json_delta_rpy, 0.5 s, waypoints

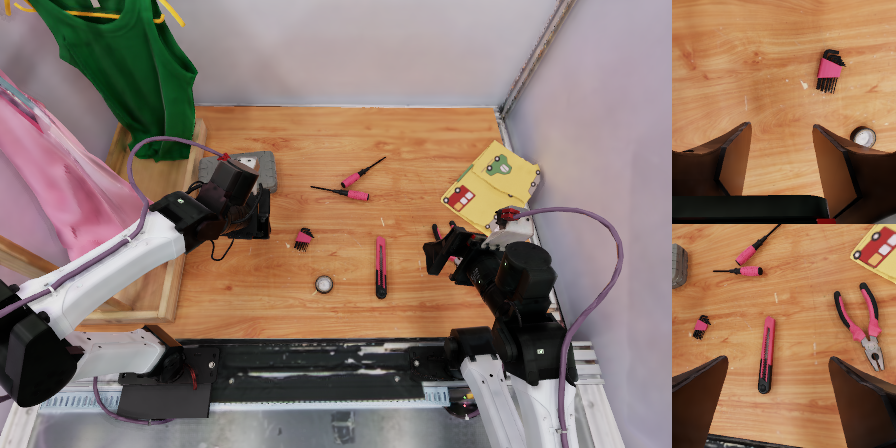R 182 -261 205, 89 17 -43, 1 -94 -34, 88. L 266 128 136, 56 -17 -81, -11 -99 13, 54. Camera -101 -30 844, 47 -2 -88, -1 -100 2

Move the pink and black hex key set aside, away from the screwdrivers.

{"left": {"position": {"x": 39.6, "y": -92.2, "z": -73.4}, "rotation": {"roll": 10.7, "pitch": 22.8, "yaw": -11.2}, "grip": 0.61}}
